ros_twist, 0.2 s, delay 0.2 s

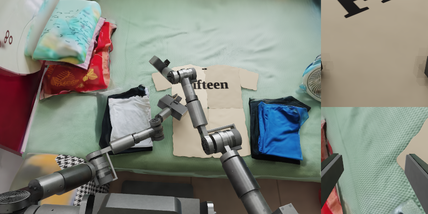R 782 23 162, 68 30 -67, -33 -69 -64, 50. L 657 -124 15, 71 -46 -53, -55 -84 0, 80. Camera 42 -40 1194, 43 3 -90, 6 -100 -1

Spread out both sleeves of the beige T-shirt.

right_twist: {linear: {x: 0.000, y: 0.000, z: 0.000}, angular: {x: 0.00, y: 0.00, z: 0.00}}
right_gripper: {position: 0.050}
left_twist: {linear: {x: -0.002, y: 0.008, z: -0.002}, angular: {x: -0.01, y: -0.01, z: -0.06}}
left_gripper: {position: 0.080}
